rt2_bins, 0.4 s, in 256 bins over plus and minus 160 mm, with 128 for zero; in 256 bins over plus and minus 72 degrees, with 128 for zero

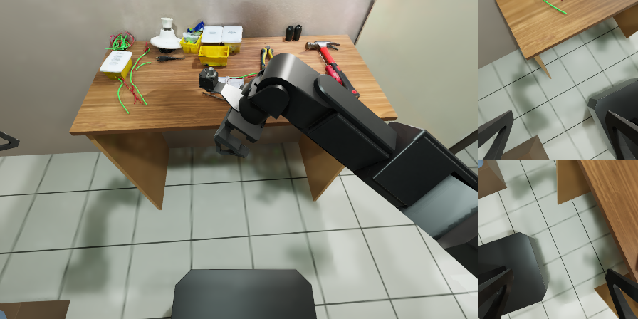R 505 39 171, 17 47 -87, 94 -33 0, 100. L 489 519 183, 46 -21 -86, -42 -91 0, 99. Base. Camera 215 22 525, 53 0 -85, 0 -100 0

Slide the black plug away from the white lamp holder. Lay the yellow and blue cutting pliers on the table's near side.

0 128 128 128 128 128 128 2 128 128 128 128 128 128 2 142 121 128
